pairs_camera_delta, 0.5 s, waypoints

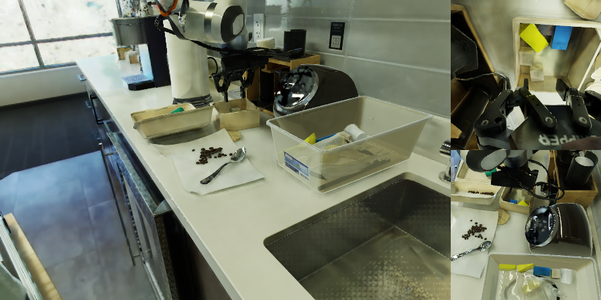R 30 -178 1002, 5 75 66, -95 25 -21, 54. Camera 377, -6 -89 -45

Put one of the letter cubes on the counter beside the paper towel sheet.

position x=+6 y=+40 z=+24 rotation rx=+1.6 ry=-5.5 rz=-4.0 grip=-1
